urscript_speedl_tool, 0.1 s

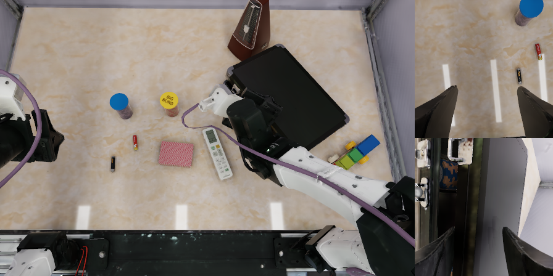R 145 680 312, 7 52 85, 49 -76 43, 54. L -333 563 194, 6 68 73, 100 0 -8, 69. Camera 779, 1 95 31, 100 -1 0

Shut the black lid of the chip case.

speedl(in_tool([0.016, -0.040, -0.013, -0.06, -0.04, -0.04]), a=5) # right
rq_move(108) # right
speedl(in_tool([0.000, 0.000, 0.000, 0.00, 0.00, 0.00]), a=5) # left
rq_move(66) # left
